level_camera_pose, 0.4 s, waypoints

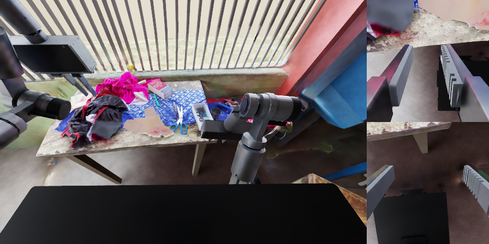R 146 483 279, 2 96 27, 100 1 -8, 57. L -334 273 353, 0 99 15, 100 0 1, 23. Base. Head 0 52. Camera 610, 0 78 62, 100 0 0
R537621320502596527600501492057 L417568338500599515600500501023 B500500500 E500500

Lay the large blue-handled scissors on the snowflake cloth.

R537621320501596527600501492055 L417568338500599515600500501022 B517510498
